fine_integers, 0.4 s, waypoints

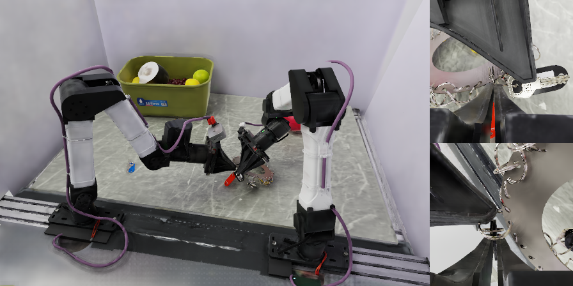R 198 -107 85, -45 69 -57, 19 -55 -81, 4. L 208 -79 88, 28 -94 -21, -96 -29 2, 2. Camera -452 -143 705, 77 14 -62, 17 -98 0
19790,-10677,8548,-21596,-4741,4068,379,20807,-7887,8812,15960,-11737,12809,234

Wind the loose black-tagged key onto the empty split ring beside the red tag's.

20717,-11325,8948,-21492,-4738,4102,0,20813,-7899,8828,15979,-11654,12833,0
